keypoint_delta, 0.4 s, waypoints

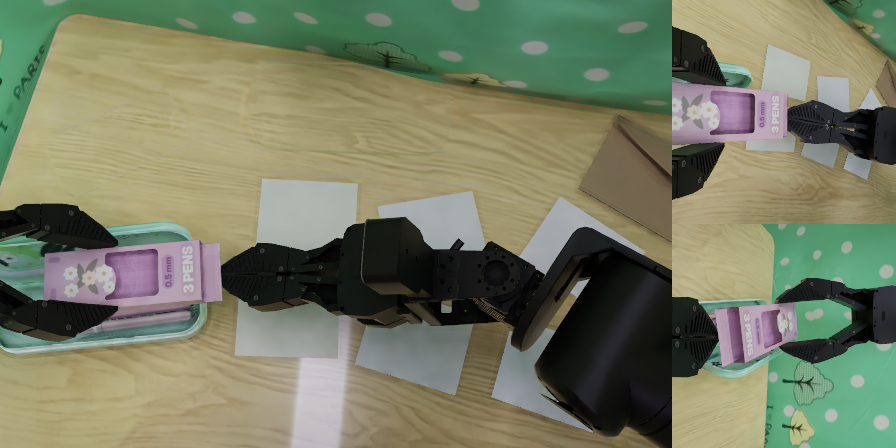R -96 660 152, -92 39 8, 9 0 100, 0. L -211 629 145, 63 77 6, 9 0 -100, 56. Camera 766, 0 96 30, 100 0 0

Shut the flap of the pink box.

R494485501499499500499499500 L500500500496500541504500459
